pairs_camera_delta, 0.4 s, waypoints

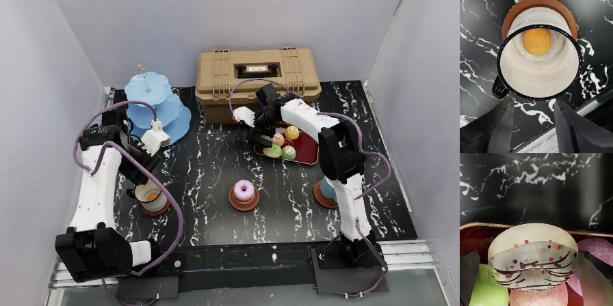R 115 -63 1072, -40 35 85, 8 -91 41, 75. L -260 68 842, 23 28 93, 74 57 -35, 32. Camera 934, -2 -52 -86

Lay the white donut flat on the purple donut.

R: position x=+0 y=-2 z=+1 rotation rx=+0.5 ry=+0.1 rz=+0.4 grip=+1 | L: position x=+1 y=+0 z=+0 rotation rx=+0.0 ry=+0.1 rz=+0.0 grip=-1
